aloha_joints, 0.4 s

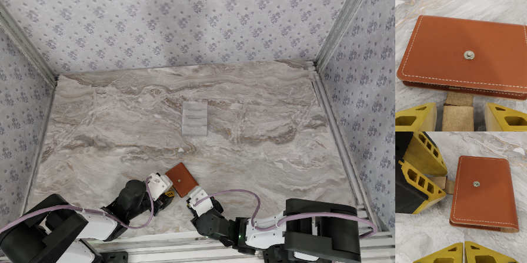R joints 76 93 20 36 31 21, 168 -1 46, 67 54 -51, 63 -78 0, 0. L joints -42 91 9 44 8 5, 221 85 15, 51 -61 -60, -77 -64 0, 34. Camera -40 -20 913, 47 -1 -88, -6 -100 -2
[-0.733, 1.583, 0.165, 0.768, 0.141, 0.089, 0.37, 1.320, 1.626, 0.342, 0.637, 0.545, 0.371, 0.00]

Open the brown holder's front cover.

[-0.733, 1.587, 0.160, 0.776, 0.138, 0.087, 0.25, 1.320, 1.626, 0.342, 0.637, 0.545, 0.371, 0.00]
